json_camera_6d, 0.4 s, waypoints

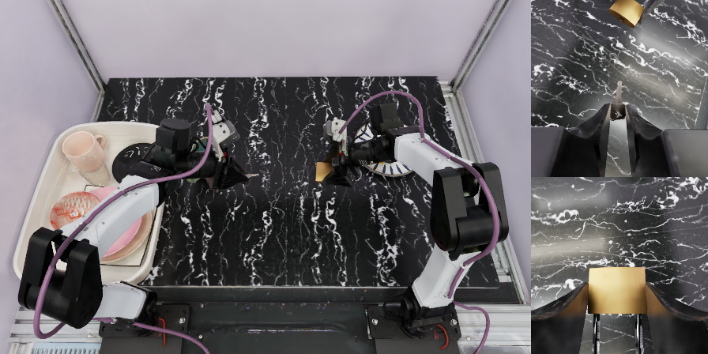R 153 -16 997, -85 19 50, 12 -85 52, 57. L -53 -7 909, 87 -6 49, 40 66 -63, 19. Camera 962, -2 -51 -86
{"right": {"position": [0.153, -0.016, 0.997], "rotation": [-0.520, -0.497, -0.695, 0.118, -0.847, 0.518], "gripper": 0.057}, "left": {"position": [-0.053, -0.007, 0.909], "rotation": [0.283, -0.745, -0.604, 0.400, 0.664, -0.632], "gripper": 0.019}}

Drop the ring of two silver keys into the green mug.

{"right": {"position": [0.197, -0.060, 1.015], "rotation": [-0.493, -0.549, -0.675, 0.150, -0.818, 0.556], "gripper": 0.017}, "left": {"position": [-0.086, -0.047, 0.923], "rotation": [0.331, -0.887, -0.321, 0.648, 0.461, -0.606], "gripper": 0.000}}
